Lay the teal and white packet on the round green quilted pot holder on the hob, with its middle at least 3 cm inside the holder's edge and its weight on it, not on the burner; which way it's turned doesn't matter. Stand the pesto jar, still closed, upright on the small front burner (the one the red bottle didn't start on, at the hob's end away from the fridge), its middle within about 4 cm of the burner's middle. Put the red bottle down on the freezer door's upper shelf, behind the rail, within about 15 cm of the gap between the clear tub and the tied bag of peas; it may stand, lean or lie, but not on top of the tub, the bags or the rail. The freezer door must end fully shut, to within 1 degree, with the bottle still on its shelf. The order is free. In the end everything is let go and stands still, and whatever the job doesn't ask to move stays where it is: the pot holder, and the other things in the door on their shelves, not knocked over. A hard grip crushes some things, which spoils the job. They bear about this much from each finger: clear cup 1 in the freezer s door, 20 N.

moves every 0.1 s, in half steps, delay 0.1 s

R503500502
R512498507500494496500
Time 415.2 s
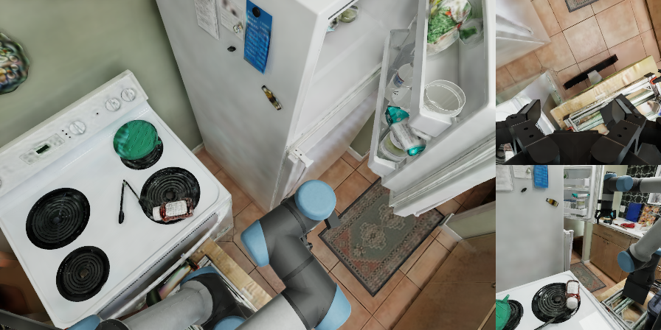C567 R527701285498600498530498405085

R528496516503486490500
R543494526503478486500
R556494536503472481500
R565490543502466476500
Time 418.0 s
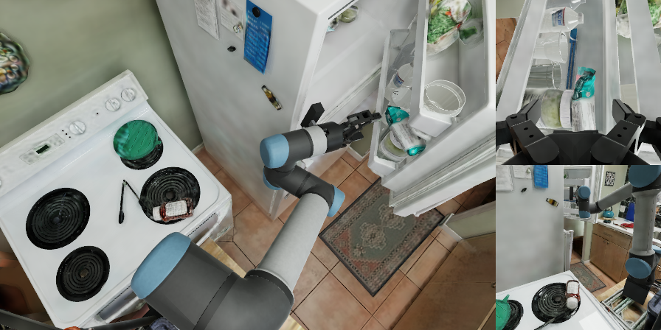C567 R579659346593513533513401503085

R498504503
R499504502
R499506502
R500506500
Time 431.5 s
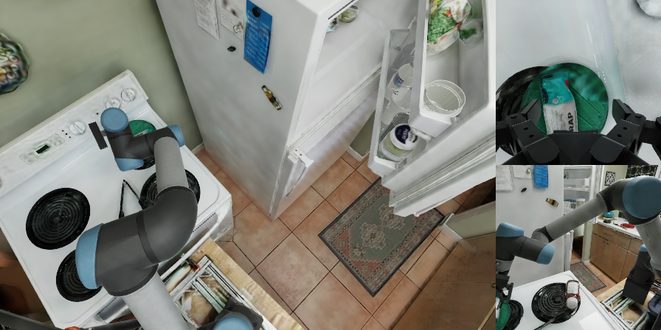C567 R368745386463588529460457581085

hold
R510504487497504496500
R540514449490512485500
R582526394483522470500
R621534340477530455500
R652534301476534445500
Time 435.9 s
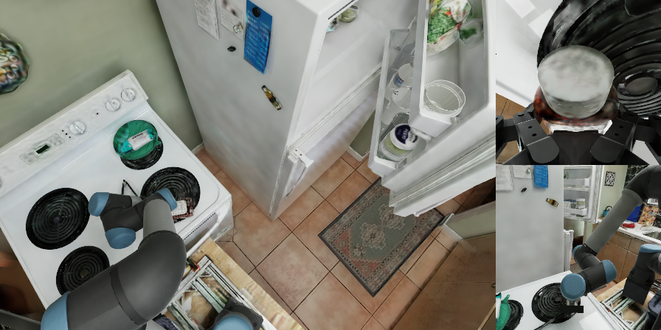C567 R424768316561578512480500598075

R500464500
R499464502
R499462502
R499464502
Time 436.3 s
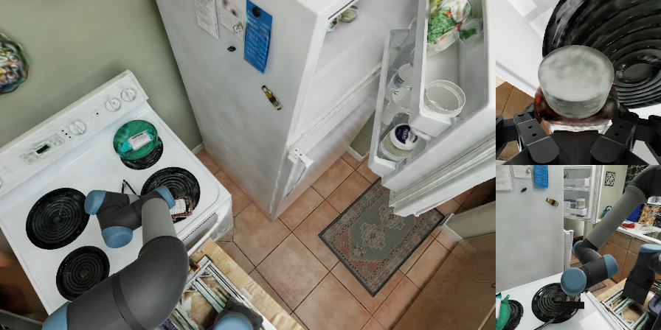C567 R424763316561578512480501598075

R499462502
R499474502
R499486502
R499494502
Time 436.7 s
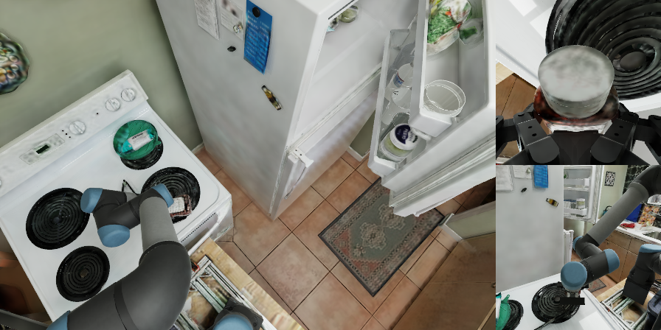C567 R424758316561578512480501598075

R499496502
R499496502
R499496502
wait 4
R505484519507506504490
R526436572528520511490
R567364643560540520490
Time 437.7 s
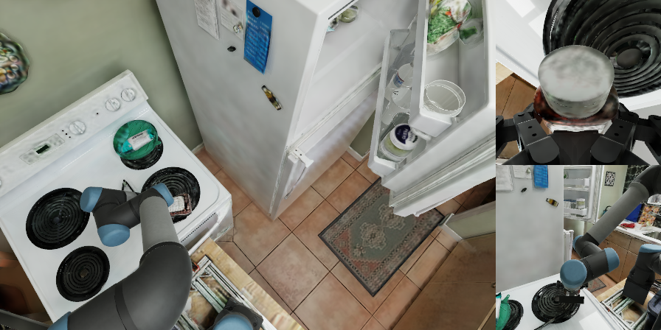C567 R425755320559579514484494599075

R625280695590562527490
R599336635565546518490
R643286630578556520490
R706212619603572521490
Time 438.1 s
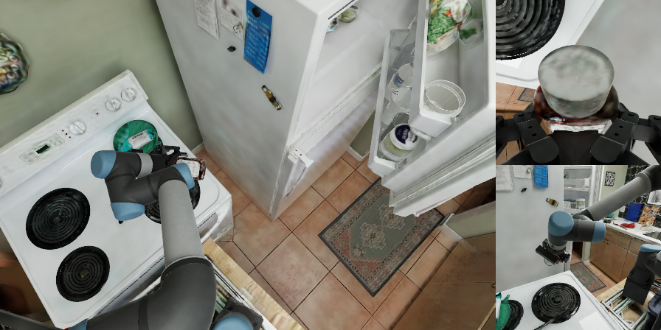C567 R443723347556576532517452586075

R687246597589562517490
R711226540592566515490
R627338511554538509490
R720218475596564512490
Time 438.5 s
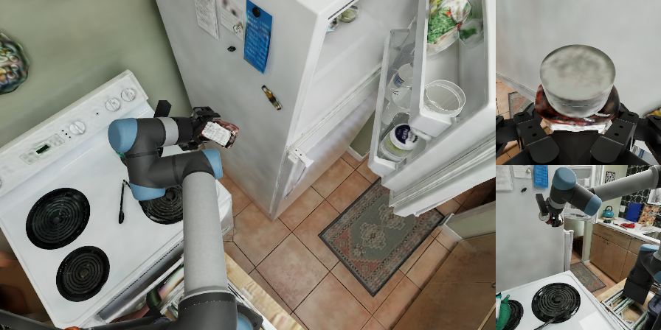C567 R482670361566557548551418526075

R624342470554536505490
R699234414591560505490
R689230362595562502490
R661268374582552500490
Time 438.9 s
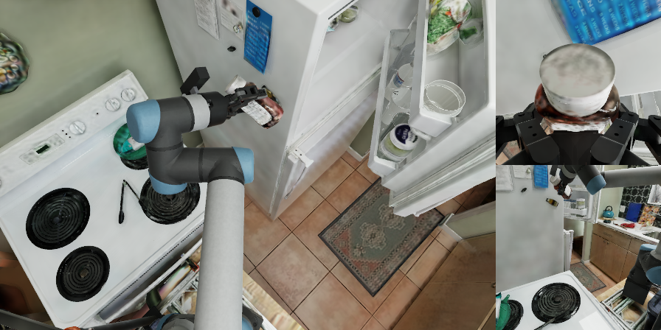C567 R514627347581534547553422466075

R613320366567542498490
R586352369559536496490
R581354367559534496490
R532440438525514496490
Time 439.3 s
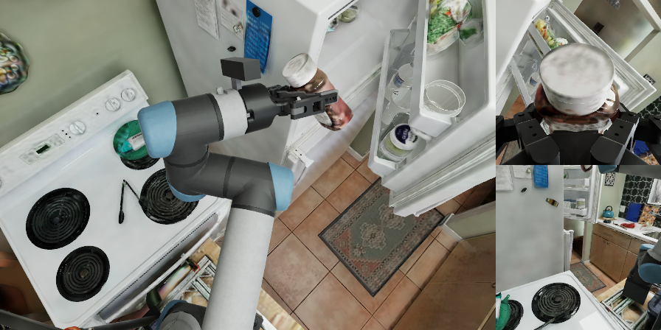C567 R531599326591517537540441430075

R508486486505504498490
hold
hold
R501504503
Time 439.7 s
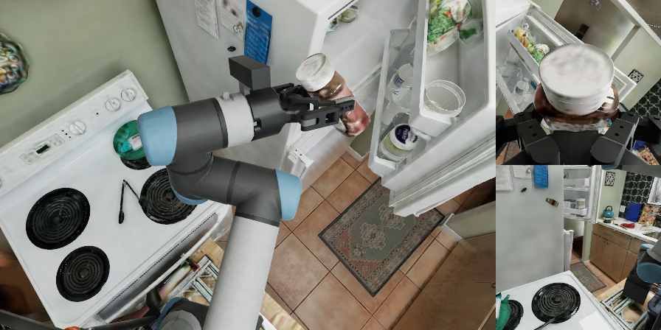C567 R533594321593514535536446424075

R501504503
R501504503
hold
R514500517503500502490
R551496560516504509490
R605494616530508517490
R663500659544512524490
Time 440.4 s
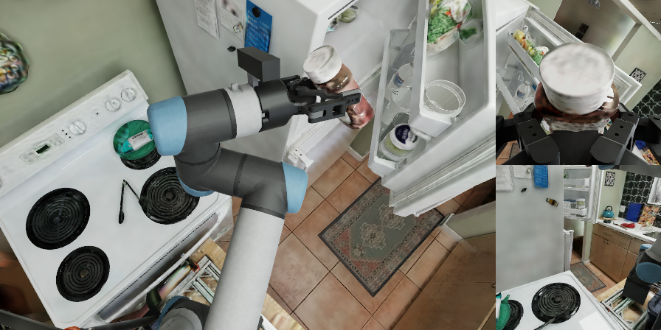C567 R541593331593515534537455419075

R711516672550514525490
R740536661553514527490
R741552631551514524490
R708554595543512522490
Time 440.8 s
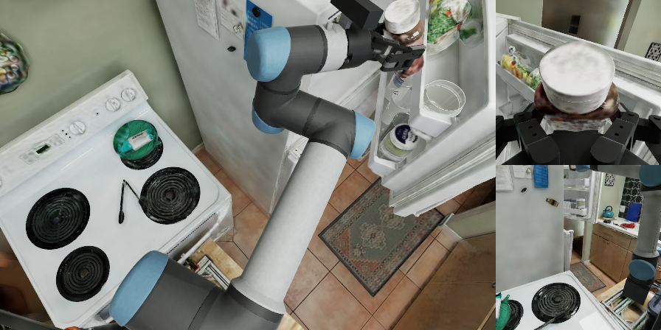C567 R582598360593520532534489407075

R642540554527510513490
R565518520512504507490
R517504503
hold
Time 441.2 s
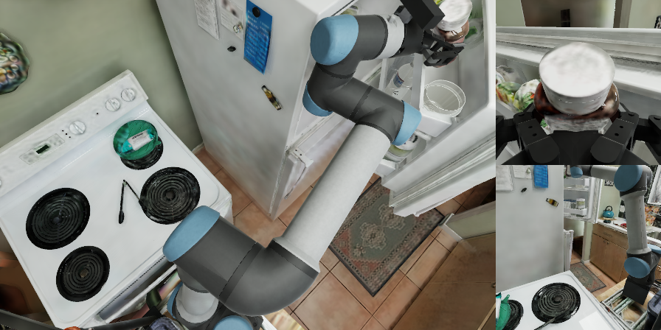C567 R599604367593522531531503405075

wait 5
R509508500
R518516501
R524524502
R524526502
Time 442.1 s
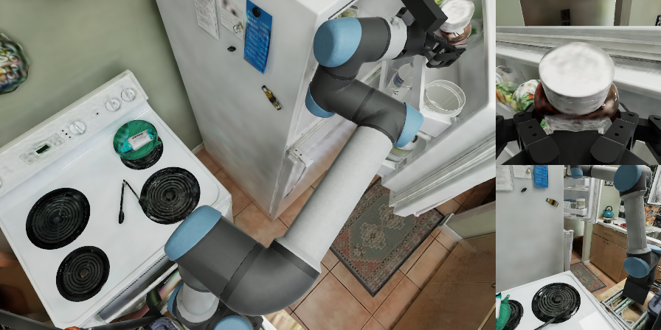C567 R602605367593521531531503405075

R524528502
R524528502
R521532503495498504490
R518536505491496509490
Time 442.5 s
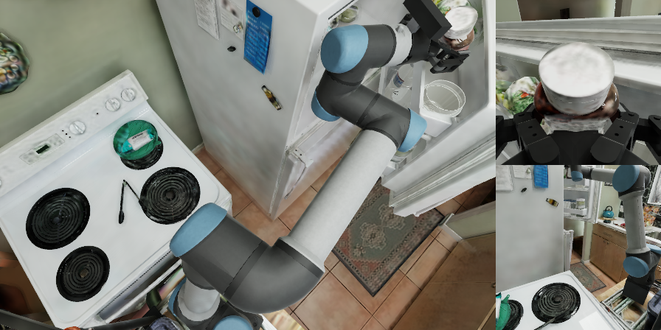C567 R606609367593522531531503405075

R516538504489494512490
R516534504489494512490
R512528502492496510490
R511526501492496510490
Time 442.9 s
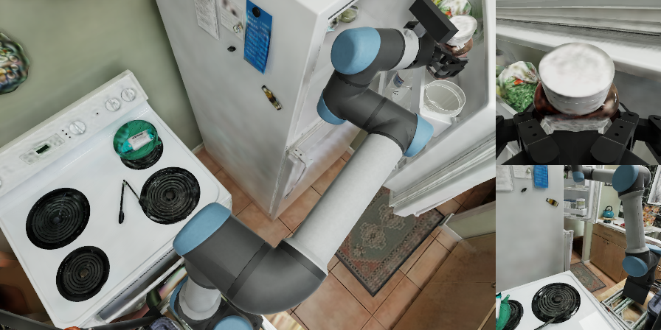C567 R609615368590531532534499406075

R512528502491496511490
R514532503490494513490
R514530503491494511490
R512526502492494510490
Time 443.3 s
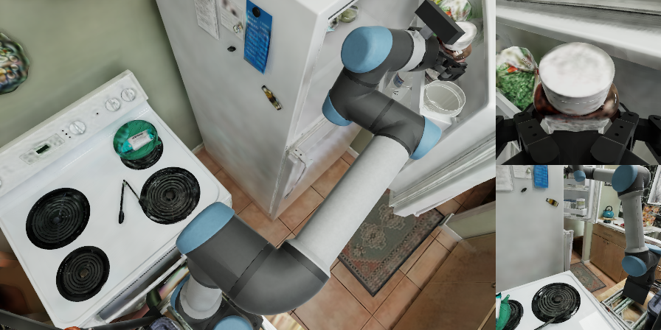C567 R611621368586539533537497407075

R506516501494498506490
R502506501
R499502502498500499514
R499502502500498500510
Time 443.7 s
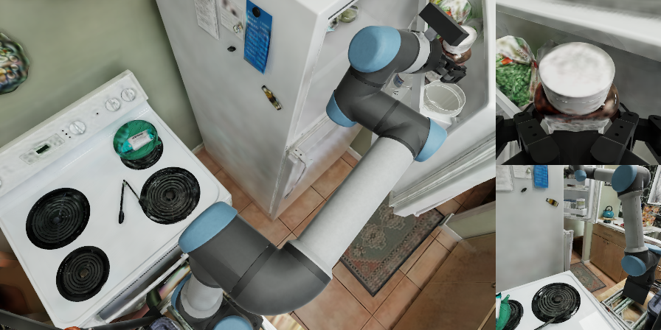C567 R612622368585542533538496408075

R499504502500500500510
R499504502500500500506
hold
hold
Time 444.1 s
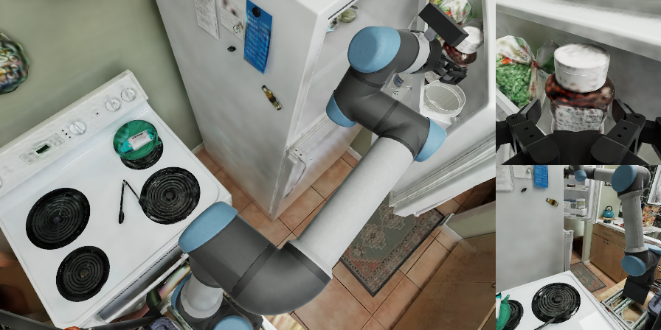C567 R612622368585541533538496408085

hold
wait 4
R490492497
R481486494
R474482490
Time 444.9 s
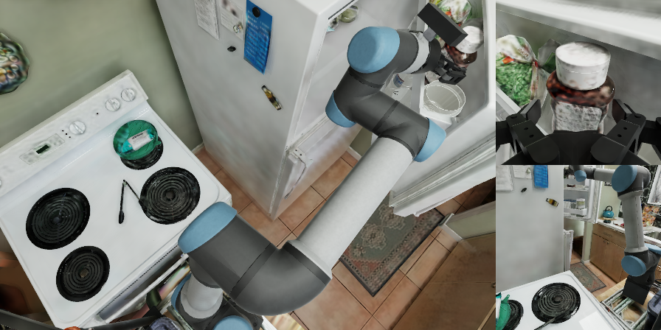C567 R611622368585541533538496408085

R474482490
R473480487
R472478489
R472478489
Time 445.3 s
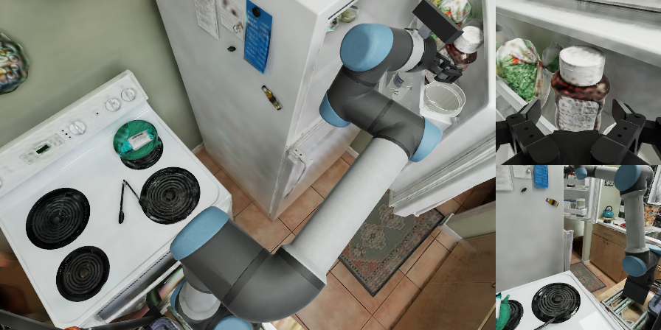C567 R606619366585541533538496408085

R472480489
R482486492
R491492495
R498496499
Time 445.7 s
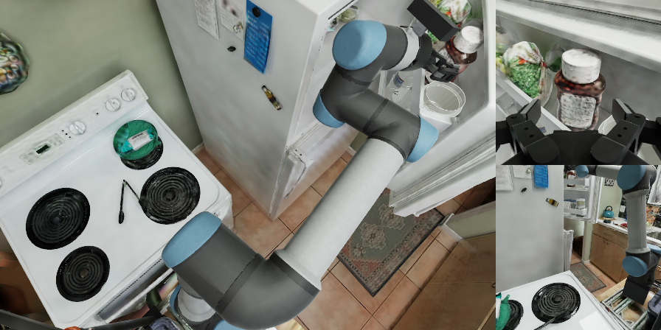C567 R603616365585541533538496408085

R498496499
R498496499
R498496499
R498496499
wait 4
R489498499
R458496493504500493500
R417496484510500485500
R380498470516500479500
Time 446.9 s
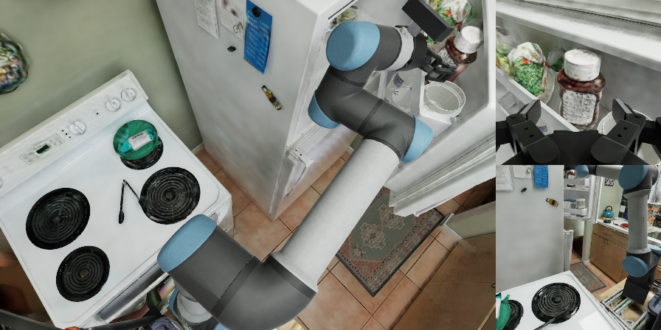C567 R596615364586537534538497408085

R359502454522502478500
R353508439523502479500
R363516429524502481500
R389518432519502486500
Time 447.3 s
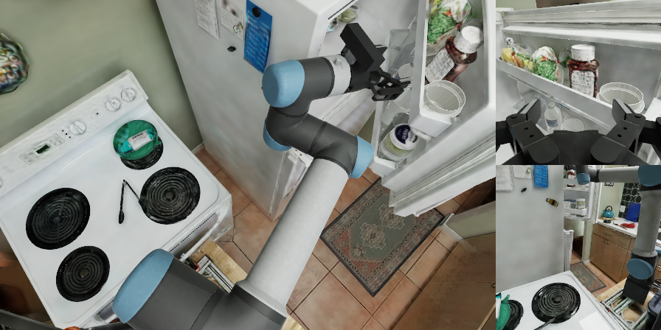C567 R570616354591519538537505407085

R429516451512502491500
R469510478
R493506496
R502504501
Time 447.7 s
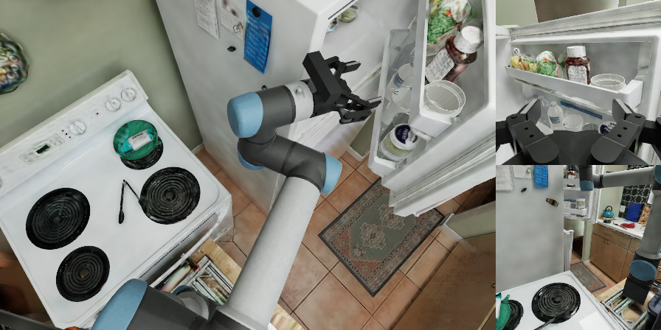C567 R561617347592514538537509407085

R502504501
R502504501
R502504501
R502504501
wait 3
R571600503491514511500
R693780481475542532500
R675754478479540530500
R647730454482538524500
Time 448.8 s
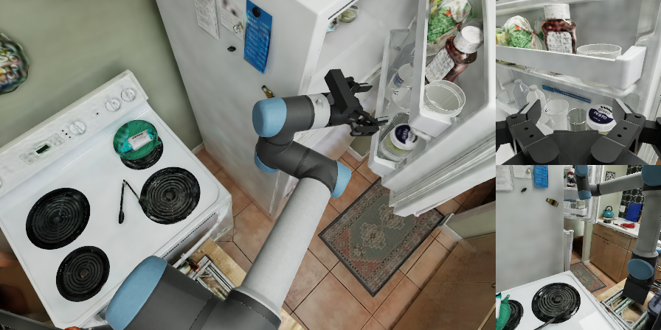C567 R586653345594530518518502402085

R558594473494516510500
R543570480493512508500
hold
hold
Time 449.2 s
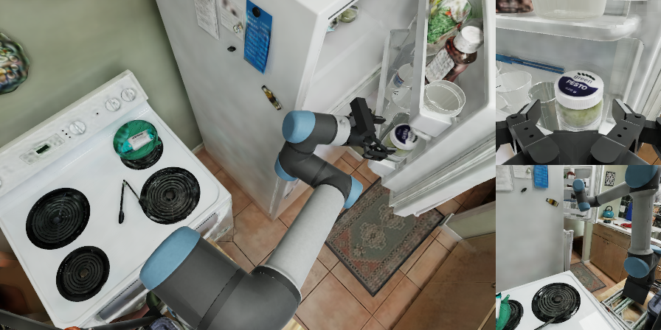C567 R593665342593535510511499401085

hold
hold
R513500501502500497500
R524502502502502492500
R533506502500502491500
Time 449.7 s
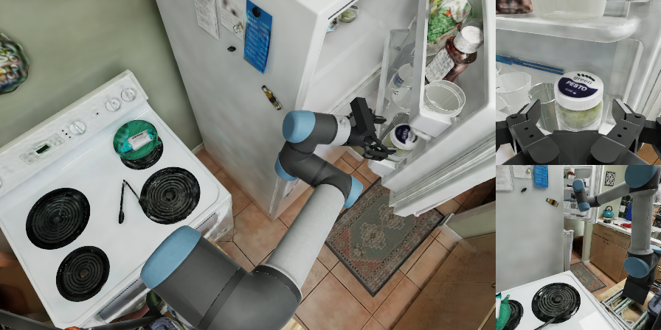C567 R595665342594533510511500401085

R533506502500504491500
R534506501500504491500
R534504501502504492500
R534504501500504491500
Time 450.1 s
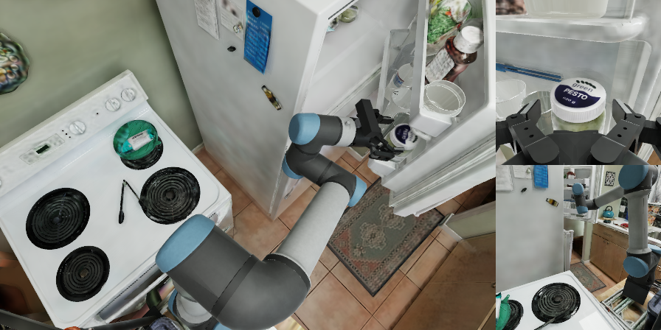C567 R600666342596527508509500400085

R534504501500504491500
R534506501500504491500
R534506501500502491500
R522504501
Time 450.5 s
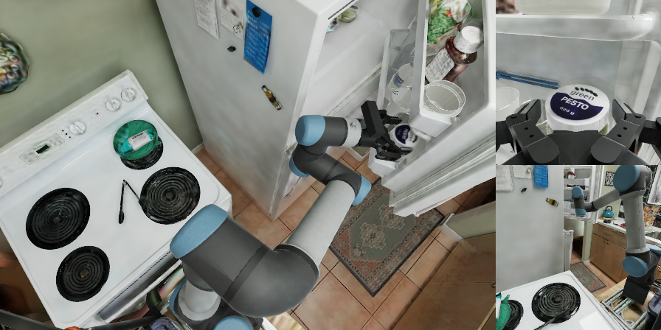C567 R606667342597522506507500400085

R512502500
R503500499500502500460
R503500499500502500460
R502500501500500500460
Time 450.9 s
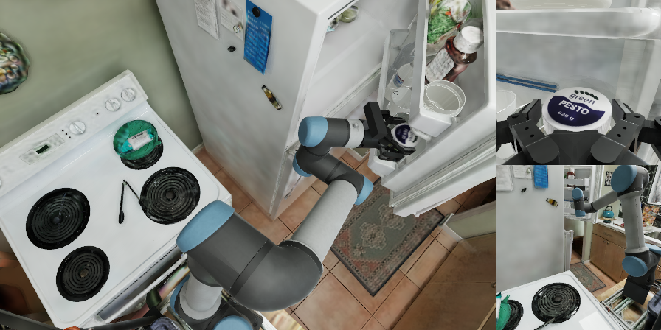C567 R607667342598521506506500400071

R502500501500500500460
R500500500500500500460
R501500498500500500460
hold
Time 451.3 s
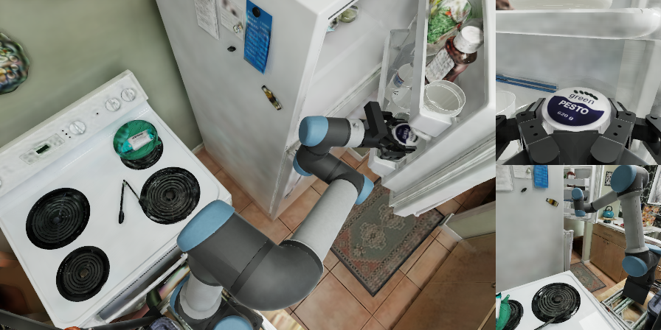C567 R608667342598521506506500400072

hold
hold
hold
R497488501
R496476500499500497490
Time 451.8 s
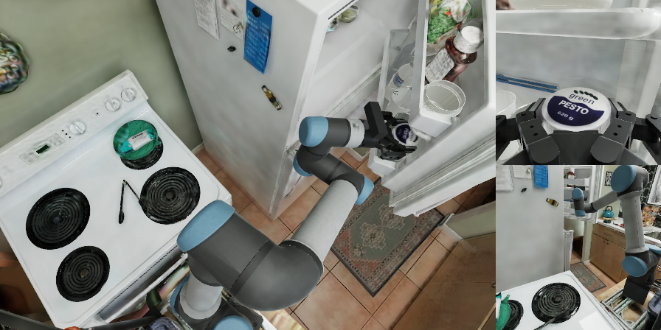C567 R608667343598521506506500400072

R496466500
R496460500499500493490
R495456502499500493490
R493456501499500493490
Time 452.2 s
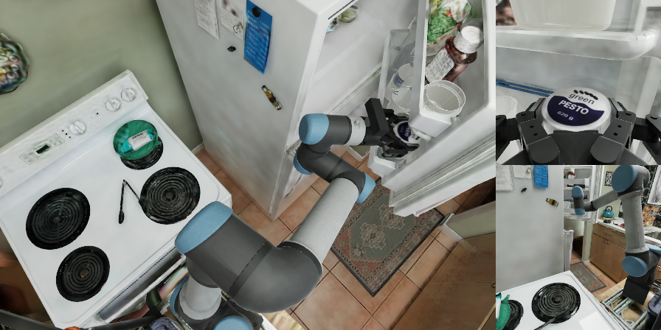C567 R607662342598518506506498400072

R495460502
R485468503499498486490
R474476506497498476490
R465484506494496469490
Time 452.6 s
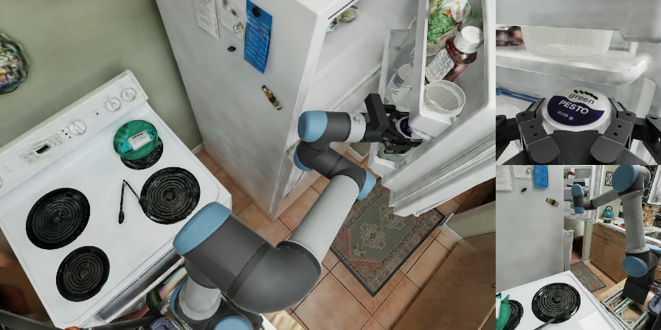C567 R605658343599511506507496400072

R467488507496496470490
R467490507494496469490
R468494508495496472490
R467492507493496471490
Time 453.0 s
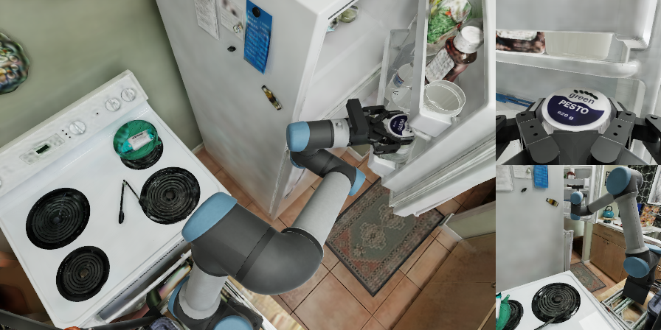C567 R599657344599492508508490401072

R467492507495496472490
R466492508494496469490
R467494509495496472490
R467492509494496469490
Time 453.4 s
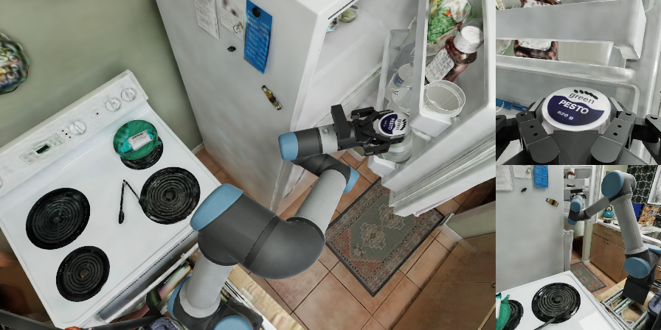C567 R593656345596475512508485401072

R467492509495496472490
R469486506496496479490
R472480505499494490490
R474474502498494495490
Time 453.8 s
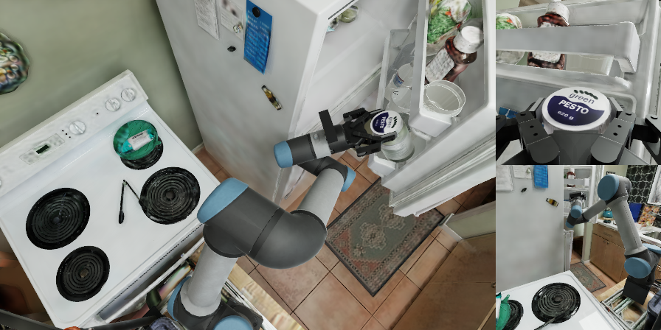C567 R588654346592463515508481402072

R472472501500492496490
R475474500498494495490
R474474502500492496490
R472472501500494496490
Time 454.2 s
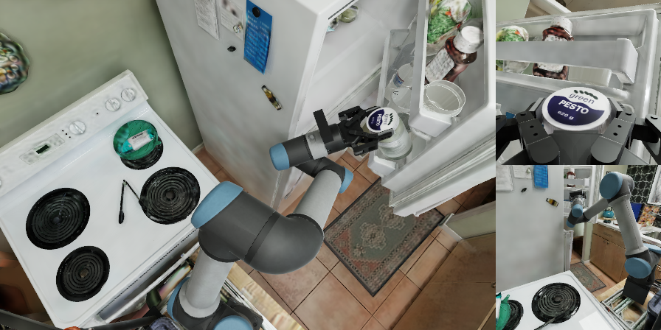C567 R584651346590462519511479403072

R470468500500492496490
R470468500498492495490
R475472500498492495490
R472476496499496497490
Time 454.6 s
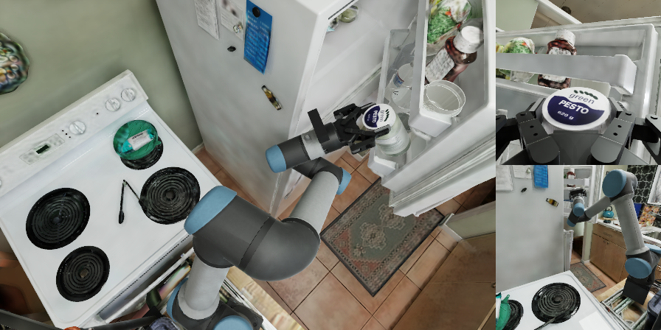C567 R580647346589460524515477404072

R472476493498498499490
R468474491496498500490
R468474491496498500490
R468474491496498500490
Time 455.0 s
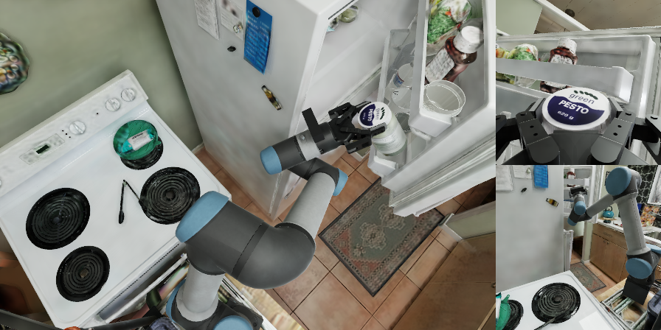C567 R576644345588461526516475405072

R468474491496500500490
R470474492495498502490
R472478493
R482484495
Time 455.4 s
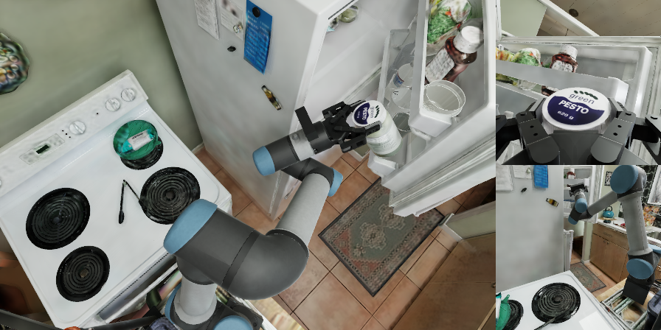C567 R571641344589463527517472406072

R490490497
R497492498
R497494498
R498494499
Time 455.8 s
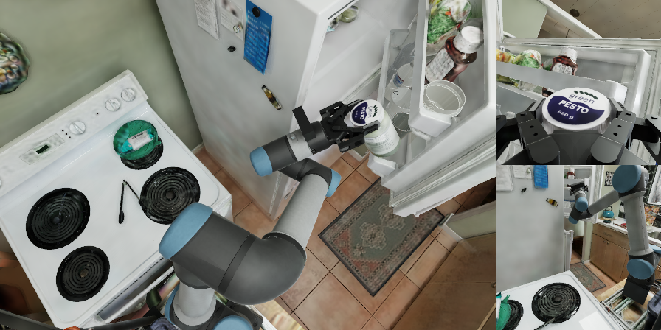C567 R570640344589463528517472406072

hold
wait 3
R489496503498496499490
R463488509492484502490
R422482516484468505490
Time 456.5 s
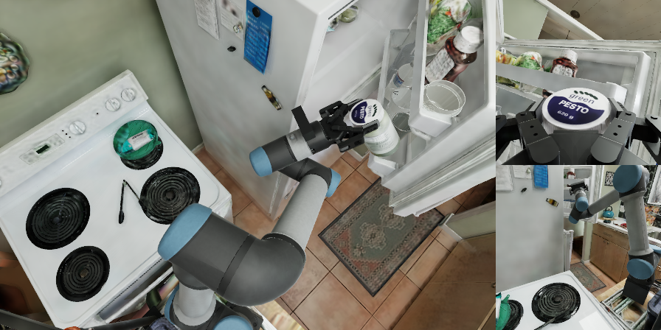C567 R568639344588463531520470407072

R378488517476452510490
R341510510472438514490
R310542495468430521490
R289578477466428529490
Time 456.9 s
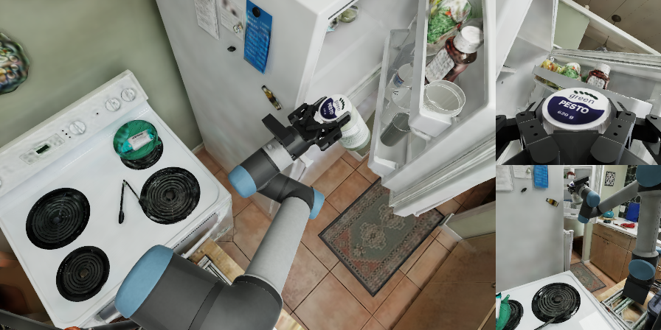C567 R541640346572478566554459427072

R282610457467430534490
R289628440469436535490
R313630433474444534490
R351612438477458529490
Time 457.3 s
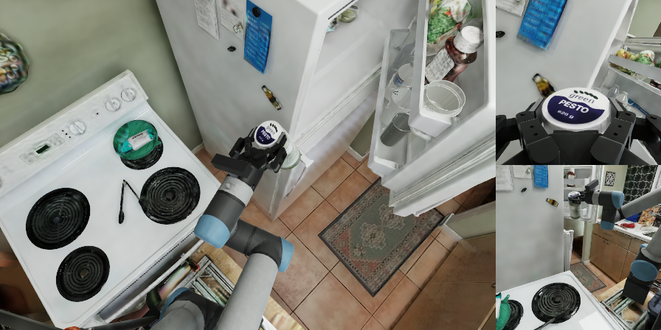C567 R502661336540507592586463465072

R408576456487474520490
R461534480492488510490
R493510496
R502504501
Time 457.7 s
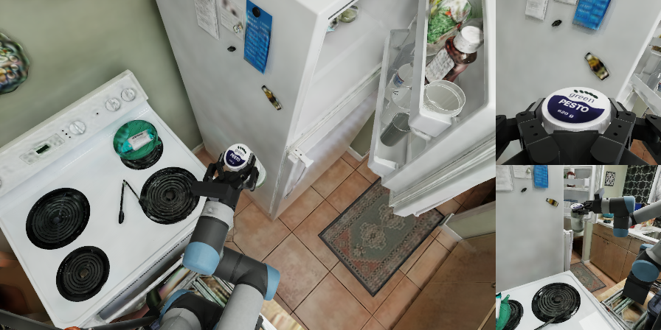C567 R490670331527516595593470479072

R503504499
R503504499
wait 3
R476516507496492500490
R403558517482468499490
